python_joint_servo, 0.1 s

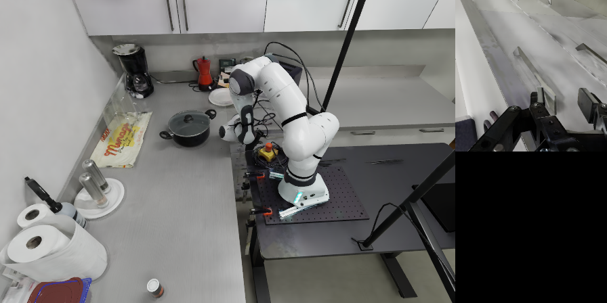R joints -52 55 -11 -116 -73 127 78, 41 -485 -42, -80 -32 -51, 46 21 -86, 39. Camera 347 608 983, -5 -70 -72, -100 7 0
arm.servo_j([-0.899, 0.953, -0.191, -2.032, -1.271, 2.216, 1.362])
arm.gripper.move(0.039)

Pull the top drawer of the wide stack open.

arm.servo_j([-0.903, 1.037, -0.262, -2.020, -1.455, 2.302, 1.478])
arm.gripper.move(0.040)
